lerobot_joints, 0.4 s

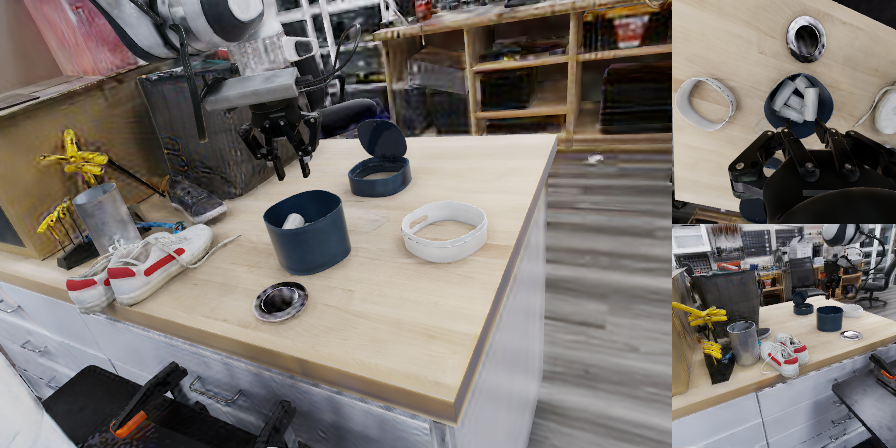R joints -10 8 15 -131 -4 140 -11, 533 48 165, 2 0 -100, -30 95 -1, 41. Camera -24 -415 431, 72 52 -47, 48 -85 -21
{"j1.pos": -9.9, "j2.pos": 8.3, "j3.pos": 15.0, "j4.pos": -130.6, "j5.pos": -3.7, "j6.pos": 139.7, "j7.pos": -10.9, "grip.pos": 47}

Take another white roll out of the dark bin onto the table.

{"j1.pos": -9.8, "j2.pos": 10.5, "j3.pos": 15.1, "j4.pos": -127.8, "j5.pos": -4.1, "j6.pos": 138.1, "j7.pos": -10.5, "grip.pos": 47}
